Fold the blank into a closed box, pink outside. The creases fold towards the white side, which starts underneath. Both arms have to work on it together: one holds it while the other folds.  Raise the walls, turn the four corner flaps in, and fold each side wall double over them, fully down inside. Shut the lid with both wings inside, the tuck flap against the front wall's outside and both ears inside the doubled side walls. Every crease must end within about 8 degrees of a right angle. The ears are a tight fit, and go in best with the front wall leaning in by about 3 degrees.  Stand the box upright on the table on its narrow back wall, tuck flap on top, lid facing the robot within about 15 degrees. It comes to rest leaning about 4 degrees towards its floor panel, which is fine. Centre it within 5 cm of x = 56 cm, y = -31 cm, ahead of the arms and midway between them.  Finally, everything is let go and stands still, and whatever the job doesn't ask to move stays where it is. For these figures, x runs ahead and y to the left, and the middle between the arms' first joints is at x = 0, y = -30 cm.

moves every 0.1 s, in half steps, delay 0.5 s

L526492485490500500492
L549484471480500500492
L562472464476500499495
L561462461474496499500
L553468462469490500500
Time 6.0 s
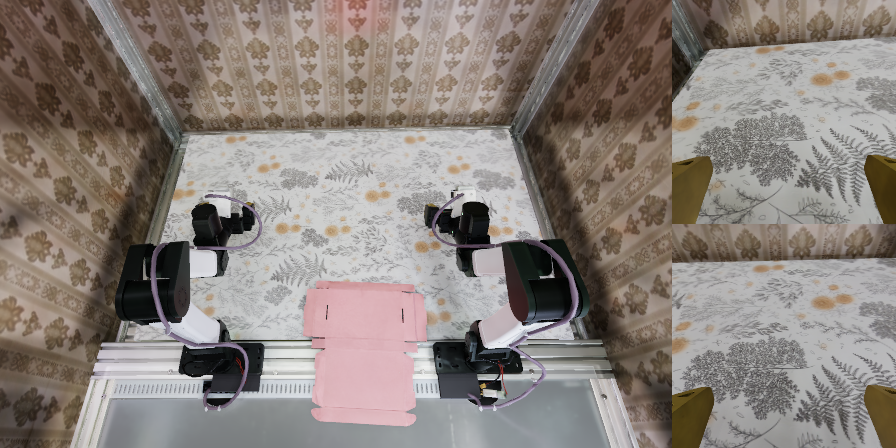C560 R577714388491541591600503508093 L424713392498540592600501501093

L547478459467488500500
L546482452463486501500
L545480448463486501500
L545474450465486501500
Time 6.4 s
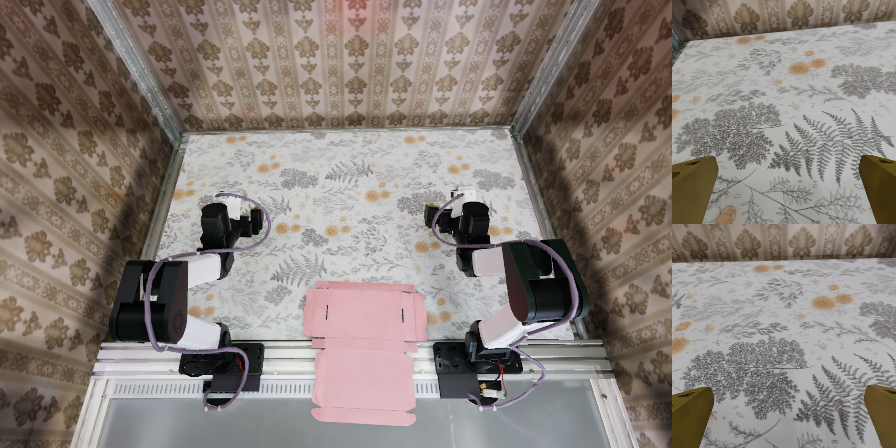C560 R577714388491541591600503508093 L435710387503548588600501496086

L543470448467486501500
L544470446467486503500
L541470447469486504500
L541474447466486505500
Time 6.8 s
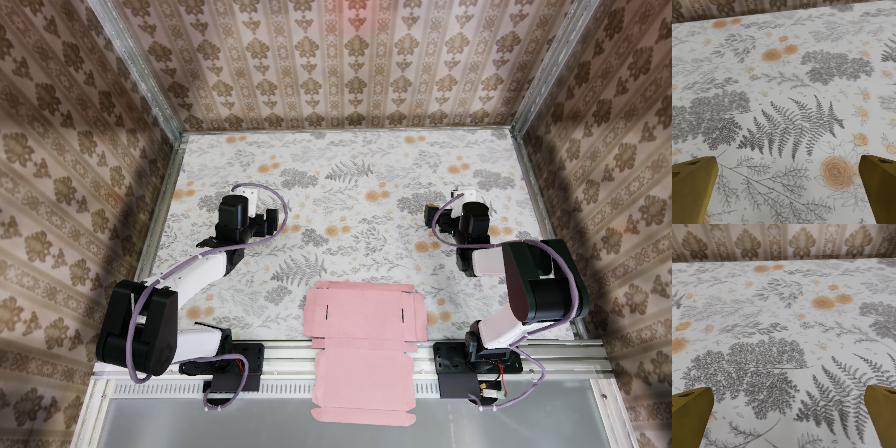C560 R577714388491541591600503508093 L449707380504563577600500494086

L541482447464486507500
L539486447464486507500
L535490436464486507500
L531492427466486507500
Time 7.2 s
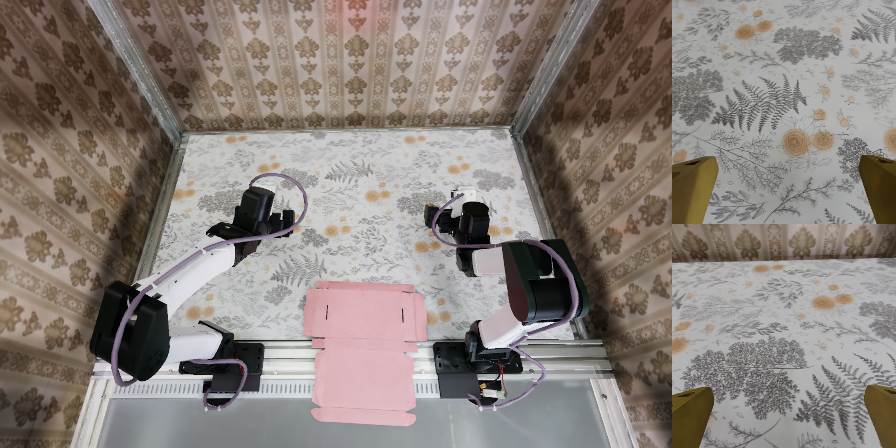C560 R577714388491541591600503508093 L460702374505573568600498494086

L531494419465488509500
L512498439474488509500
L514496442474488509500
L521496435472490507500
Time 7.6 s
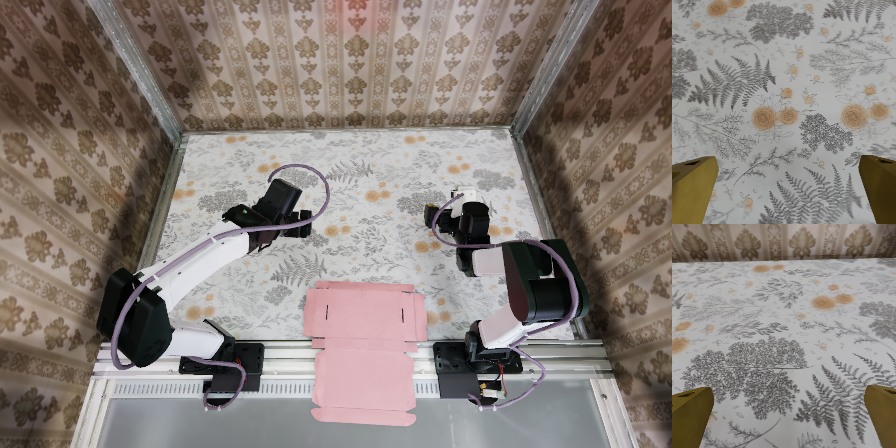C560 R577714388491541591600503508093 L470700368505582557600497495086

L539490426468492506500
L527494438475494503500
L523496437473492505500
L525496429470492506500
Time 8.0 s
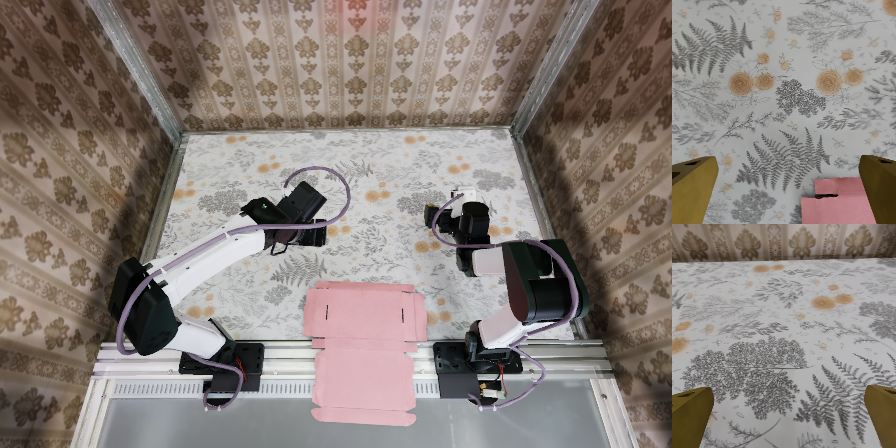C560 R577714388491541591600503508093 L476700358502589546600499497086

L541490420466494505500
L530494435473496505500
L522494433470494506500
L523494427468492508500
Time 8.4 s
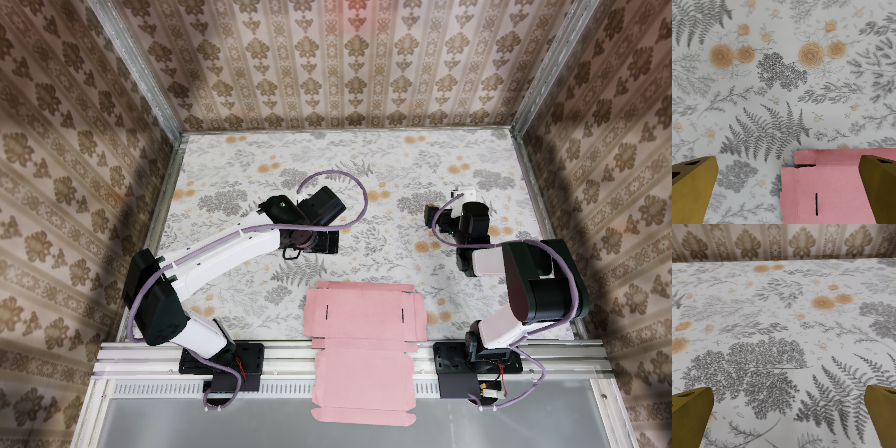C560 R577714388491541591600503508093 L484699350503593537600498497086

L532492425466494507500
L524494431470496506500
L512496439472494509500
L507494446476494509500
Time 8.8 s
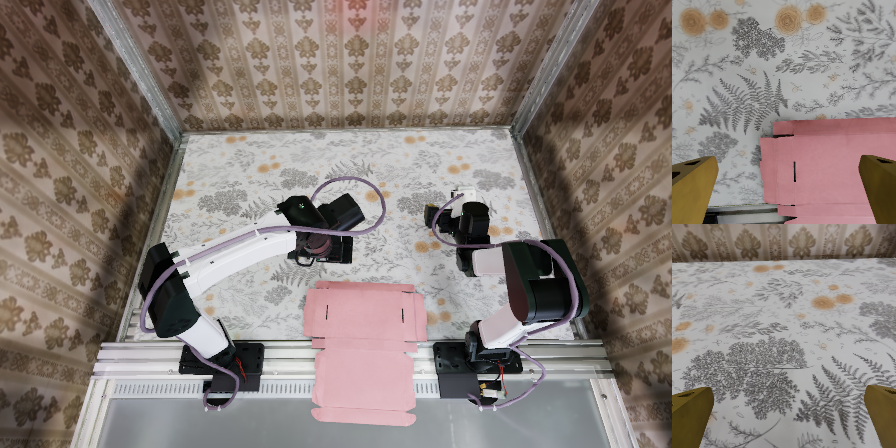C560 R577714388491541591600503508093 L492698342503597526600497497086

L510494449478496510500
L506494452480496508500
L500496459482496511500
L495494464483496511500
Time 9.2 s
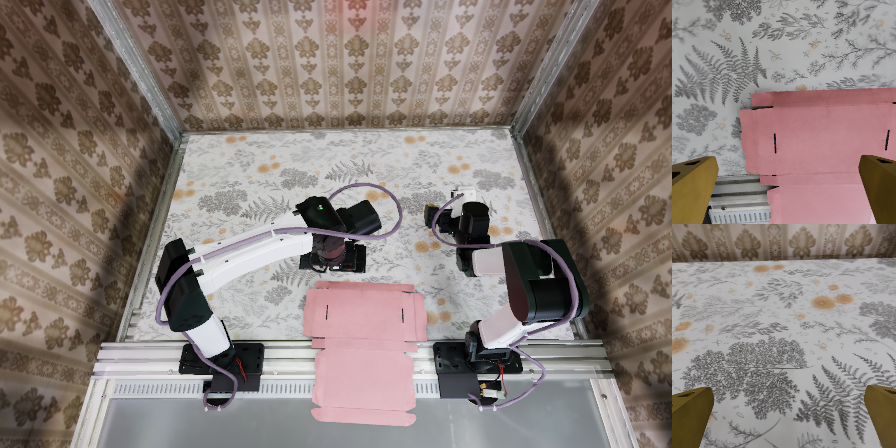C560 R577714388491541591600503508093 L499698333504599515600496498086

L497494467484496509500
L494496468486496509500
L494496468486496509500
L496496471486498509500
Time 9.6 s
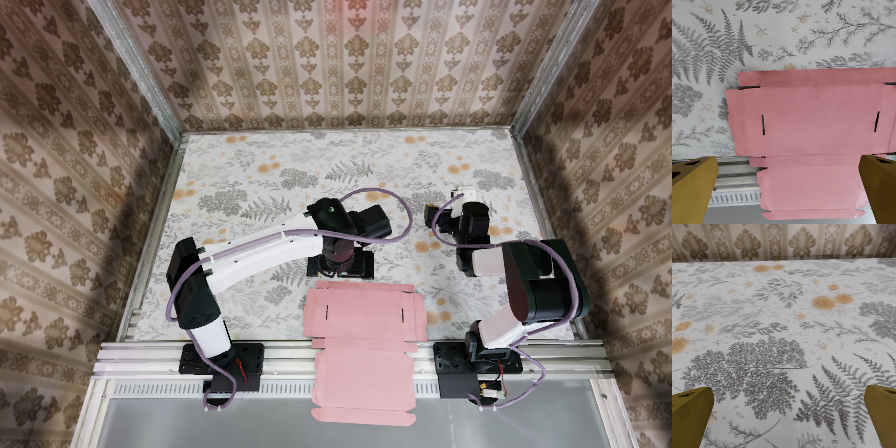C560 R577714388491541591600503508093 L504697328504600508600496498086

L493496474488498510500
L488496479490498510500
L483496482492498511500
L483496484492498511500
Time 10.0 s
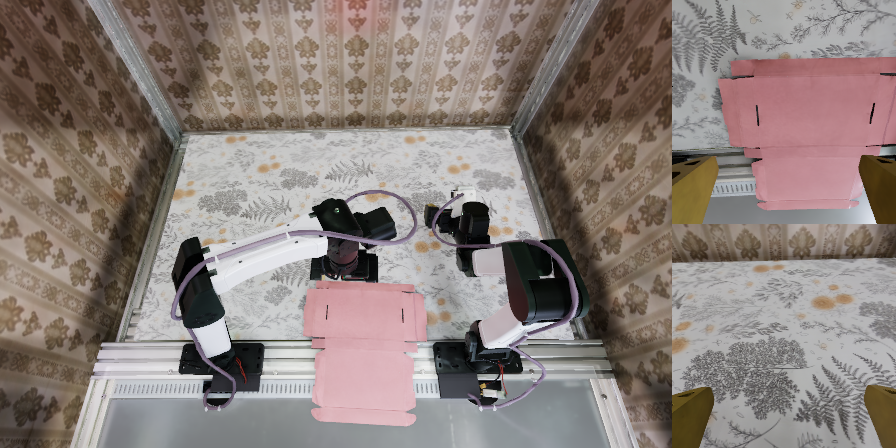C560 R577714388491541591600503508093 L505697326504600505600496499086

L485498485492498511500
L484498487492498509500
L486500489494500509500
L489500494497500505500
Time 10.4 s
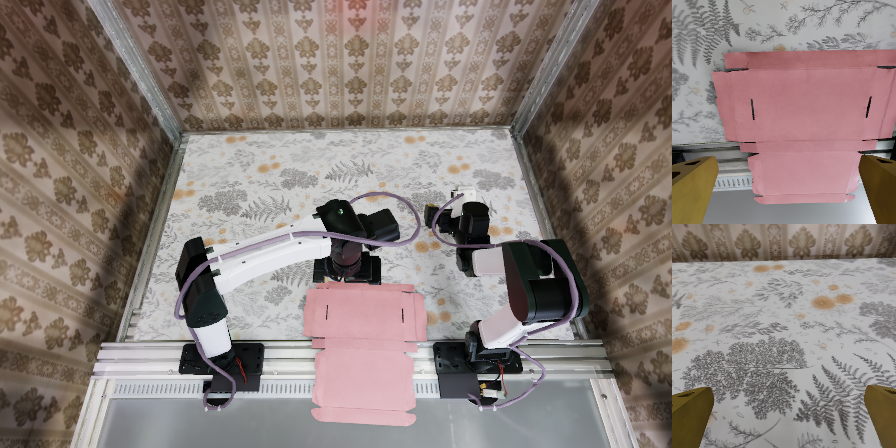C560 R577714388491541591600503508093 L506697324504600503600496499086

L495500497
hold
hold
hold
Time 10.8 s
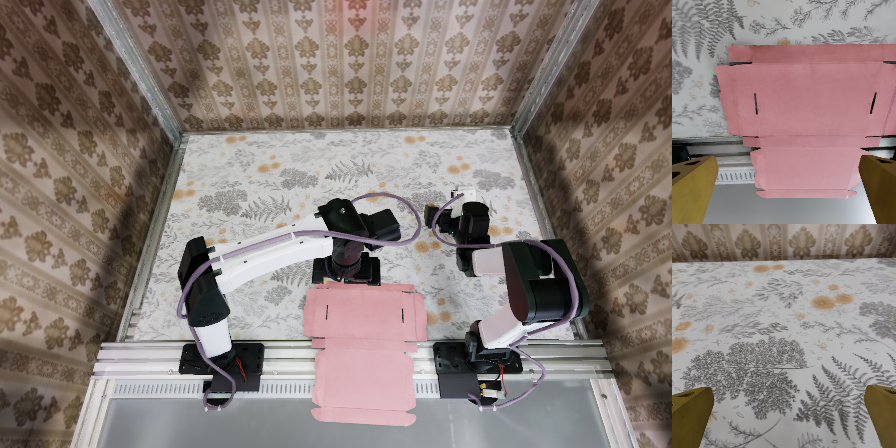C560 R577714388491541591600503508093 L505697323501600500600499500086

hold
R496496489495492495460 L508506473
R492490480490484490460 L514512444
R491486476486480487460 L516516432
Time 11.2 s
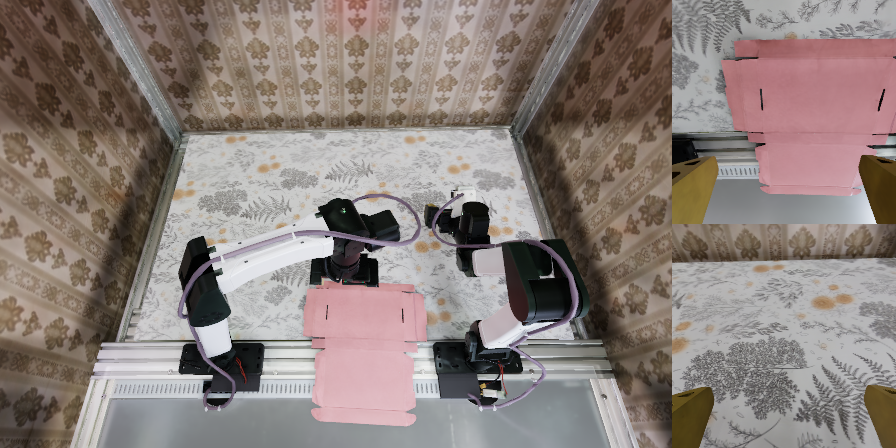C560 R577714388491541591600503508093 L504697322500600499600500500086

R489476473487474483460 L517518426
R489476471485472483460 L520516431503496495500
R488478477485472483475 L523512437504494493500
R486472477485470483493 L524512433502494490500
R484474476484470480500 L526512432502494490500
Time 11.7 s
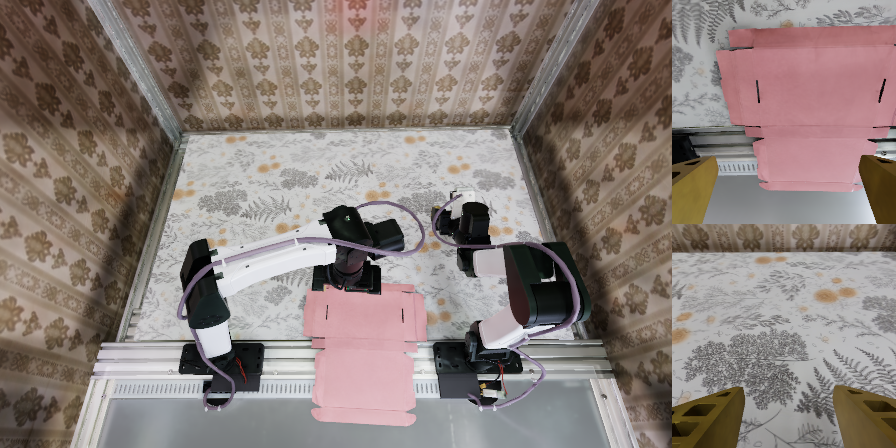C560 R576715385489546588599501512044 L506698314497600499600503497086

R487474475485472483500 L525514436502494490500
R487474473485470483500 L528516432502494490500
R488474469483468482500 L528520430502494492500
R489474471485470485500 L525522436501494494500
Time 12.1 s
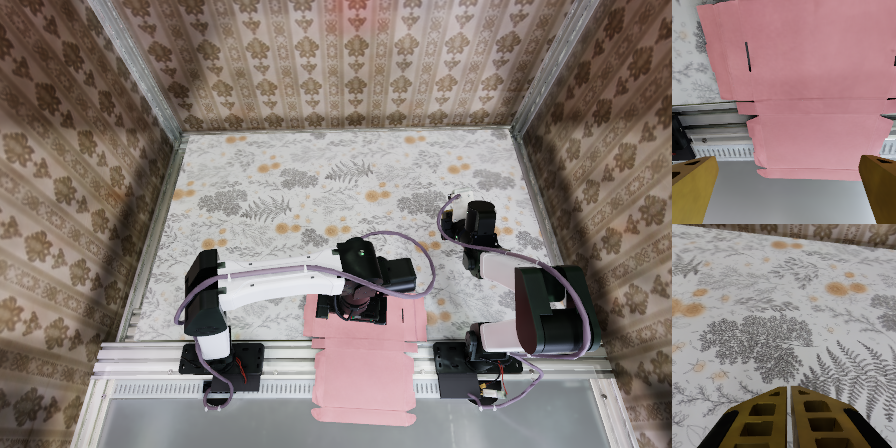C560 R574713381483554583597495523000 L508701302496600499600504496086

R486470469485468483500 L520532433501494496500
R485470464483466482500 L516540430501492496500
R486472469485472485500 L513536446501492496500
R486470467485470485500 L512540441501492496500
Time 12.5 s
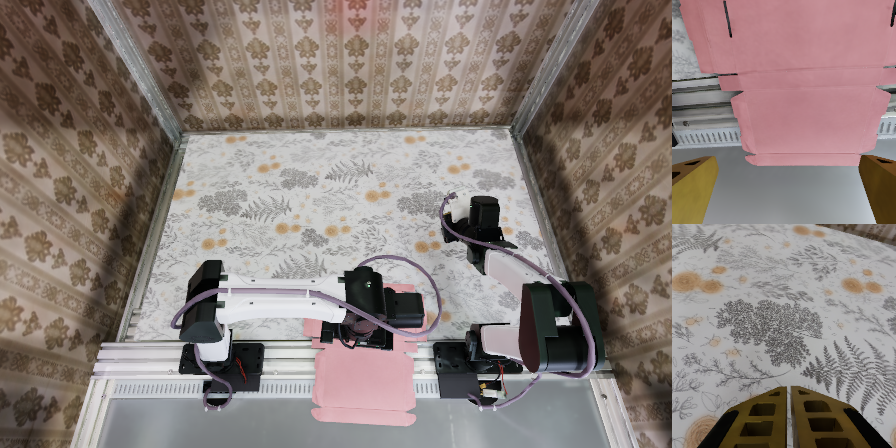C560 R572711377477563574592489538000 L511702288498600500600502495086

R486470460483468482500 L513542437499492496500
R484472466487470485500 L510538449499494496500
R483468464485468485500 L510540439501494496500
R482470460483466484500 L511542435501494496500
